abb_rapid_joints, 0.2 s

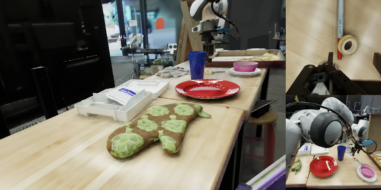R joints -22 31 -1 -85 0 115 -77, 639 -278 78, -3 0 -100, -81 59 3, 70. Camera -78 585 270, 82 -47 -32, -52 -85 -9
MoveAbsJ [-22.4,31.4,-1.2,-84.6,-0.3,114.7,-77.5], vmax, fine, tool0;
g_MoveTo 69.8;

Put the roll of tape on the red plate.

MoveAbsJ [-22.9,30.8,-0.9,-87.6,0.4,118.5,-78.1], vmax, fine, tool0;
g_MoveTo 69.9;
